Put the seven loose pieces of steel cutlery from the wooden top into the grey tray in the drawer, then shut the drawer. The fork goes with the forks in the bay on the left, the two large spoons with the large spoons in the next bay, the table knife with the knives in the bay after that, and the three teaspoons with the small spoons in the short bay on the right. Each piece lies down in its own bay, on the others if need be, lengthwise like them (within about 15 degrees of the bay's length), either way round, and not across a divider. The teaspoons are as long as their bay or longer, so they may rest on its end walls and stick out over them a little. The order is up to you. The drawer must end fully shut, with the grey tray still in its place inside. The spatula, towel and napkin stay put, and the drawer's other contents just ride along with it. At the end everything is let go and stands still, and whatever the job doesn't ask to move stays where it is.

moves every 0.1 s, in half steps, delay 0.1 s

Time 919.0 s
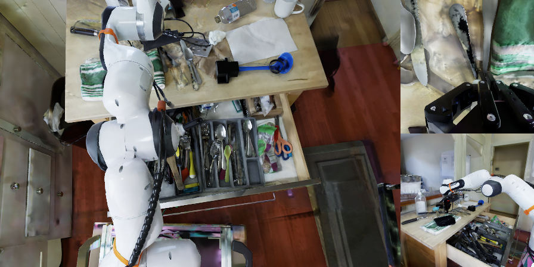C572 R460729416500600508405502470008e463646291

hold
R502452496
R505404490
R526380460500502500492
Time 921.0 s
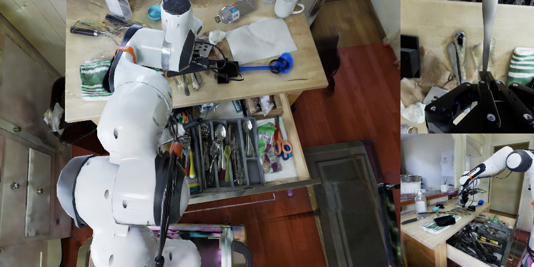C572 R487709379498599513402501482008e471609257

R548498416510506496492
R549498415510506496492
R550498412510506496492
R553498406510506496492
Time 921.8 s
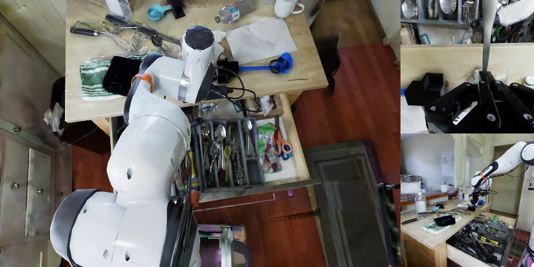C572 R502709359499599517401501489008e476602240

R543498420510504496492
R542502418510504496492
R542506418510506496492
R547510412511506498492
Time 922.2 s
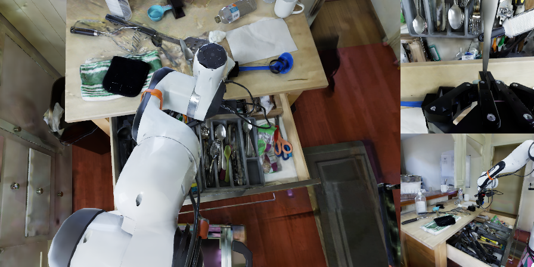C572 R509709349499598519400501493008e477600231

R539510424511504498492
R539520424511504498492
R538530425510504496493
R541540423510504496492
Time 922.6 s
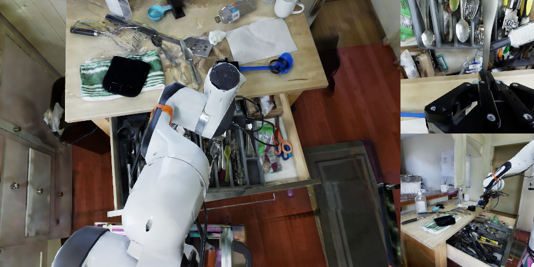C572 R516712339499598521400500496008e479599224

R531534436510504496492
R527546443509502495492
R521558449507500496492
R522574450507498496492
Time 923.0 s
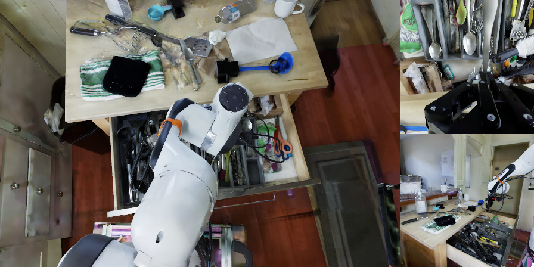C572 R522718330500597522400501499008e480599221

R518562460506498497492
R514572471506500497492
R508580482506500497493
R506594486506500497492
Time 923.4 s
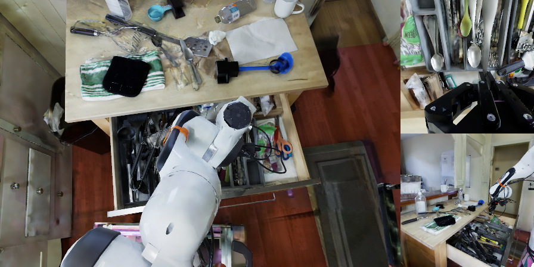C572 R525728324500597524400500498008e481599225

R506582489
R507586493503500494492
R509588498502500493492
R509594498502500493492
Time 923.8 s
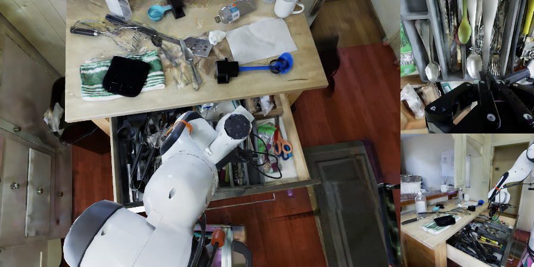C572 R524739323498597525400499498008e481601234

R514580498500500492492
R517574501499500490492
R520562501499500490492
R521554500500500492492
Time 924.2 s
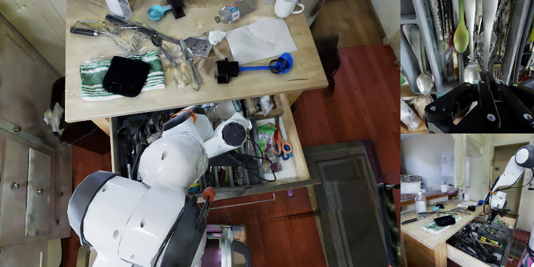C572 R523751323498597525400498498008e479604246

R523546498500502492492
R524538497500502492493
R524530497499502490492
R523524495499502490492
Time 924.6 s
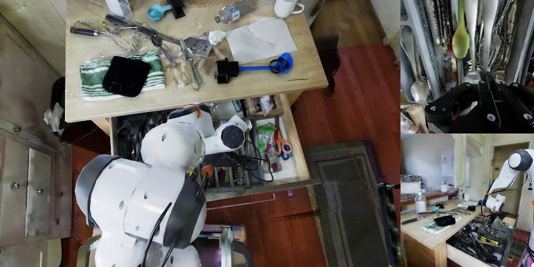C572 R523758323497597525400498498008e479608254

R522520494500502492492
R520518492500502492492
R522518491500502492492
R520514490499502490492
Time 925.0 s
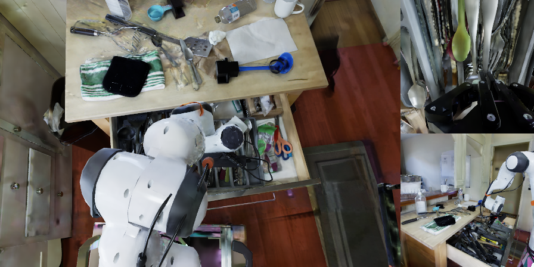C572 R523761324497597525400498497008e479610258

R520510490499502490492
R520504490499502490492
R519500491499502490492
R520498490500502492493
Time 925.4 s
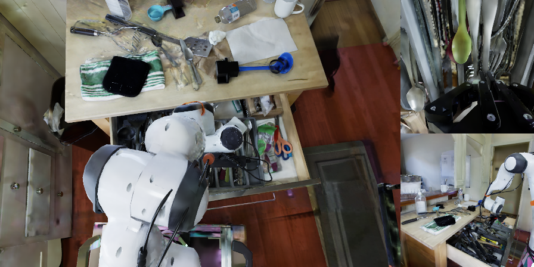C572 R523763324498597525400498497008e480611260

R519498488500502492492
R515498489499502493492
R509500489
R503500492
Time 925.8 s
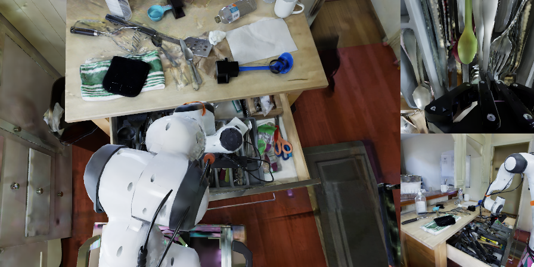C572 R526763324501597526400502498008e480611260

R499500493
R496500496
R494498497
R496498498
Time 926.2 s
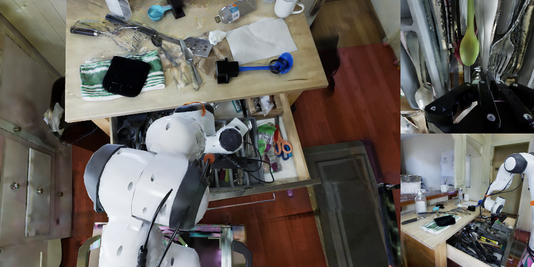C572 R526763323502597525400503498008e480611260

R497498500
R497496500
R497496500
R497496500
R497496500
hold
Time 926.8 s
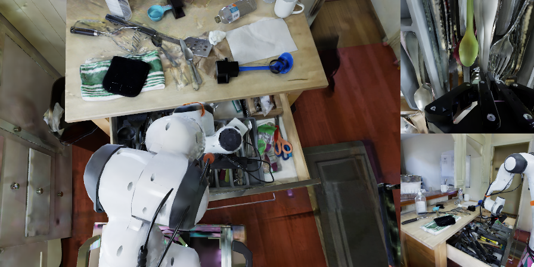C572 R526763323502597525400503498008e480611260

hold
hold
hold
hold
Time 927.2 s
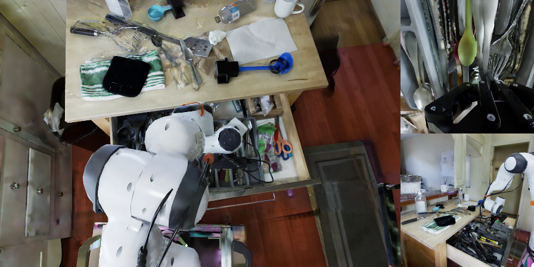C572 R525763323502597525400503498008e480611260

hold
hold
hold
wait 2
R500502500500500500514
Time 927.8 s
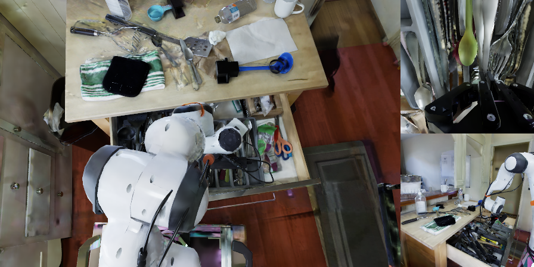C572 R526763323502597525400503498008e480611259

R500502500500500500511
R500502500500500500510
hold
hold
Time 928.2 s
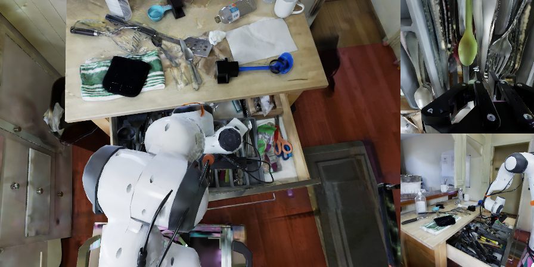C572 R526763323502597525400503498018e480610259

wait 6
R500452500
R501406501
R497406500
R482386498504502507500
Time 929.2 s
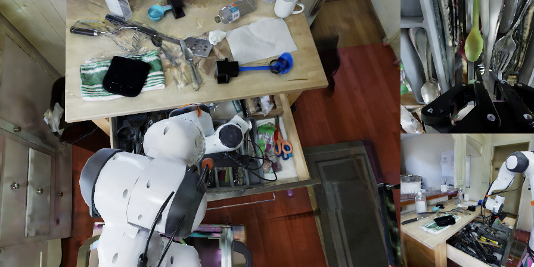C572 R528758324505597524400506498018e479609256

R475410490504502510500
R477388486501502510500
R473368494500496508500
R470344503495490507500e520470328
